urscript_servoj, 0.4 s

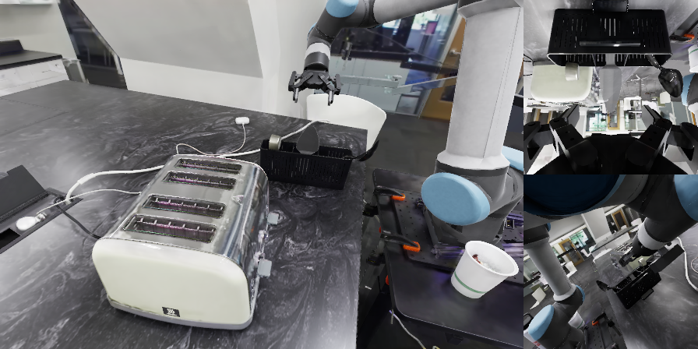R joints -225 -74 90 -51 -57 21, 461 -82 228, -11 87 -48, -99 -12 1, 85. Camera 396 632 462, 23 -79 -57, -95 -30 3
servoj([-3.9241, -1.2838, 1.5675, -0.8985, -1.0023, 0.3707])
rq_move(0)

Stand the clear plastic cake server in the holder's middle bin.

halt
